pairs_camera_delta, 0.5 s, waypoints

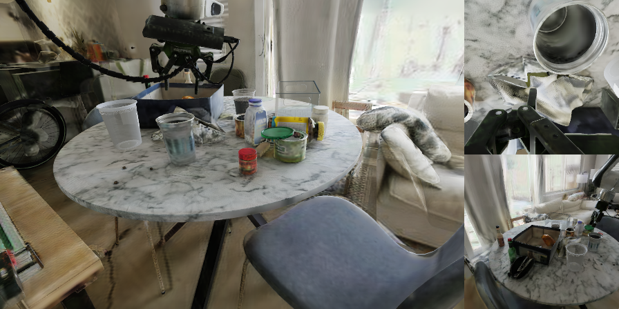R -128 -167 581, -16 71 68, -99 -10 -13, 70. Camera 289, -5 -90 -44

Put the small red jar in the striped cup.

position x=+96 y=+43 z=-51 rotation rx=-13.7 ry=+22.9 rz=+4.8 grip=-1
